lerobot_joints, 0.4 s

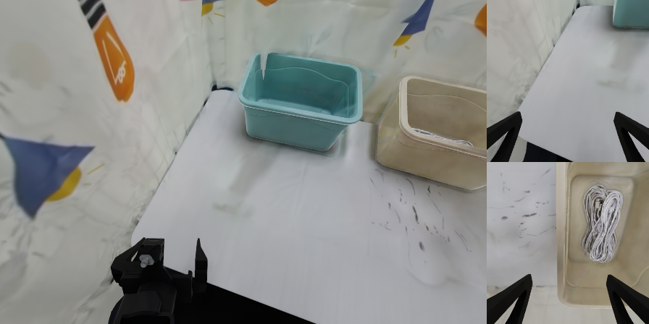R joints -87 74 95 -75 -70 69 67, 487 -492 247, 0 1 -100, 95 -32 0, 78. L joints -49 -2 -17 132 -17 15 -27, 289 162 120, 85 7 -53, 1 -99 -12, 99. Torso joints 60. Base. Camera 218 24 557, 50 0 -86, 0 -100 0
{"right_j1.pos": -86.9, "right_j2.pos": 74.0, "right_j3.pos": 95.0, "right_j4.pos": -75.0, "right_j5.pos": -69.9, "right_j6.pos": 68.9, "right_j7.pos": 66.5, "right_grip.pos": 78, "left_j1.pos": -49.1, "left_j2.pos": -2.3, "left_j3.pos": -17.3, "left_j4.pos": 131.5, "left_j5.pos": -17.2, "left_j6.pos": 15.4, "left_j7.pos": -27.3, "left_grip.pos": 99, "t1.pos": 59.9, "forward.pos": 0.0, "left.pos": 0.0, "turn_left.pos": 0.0}

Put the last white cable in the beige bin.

{"done": true}
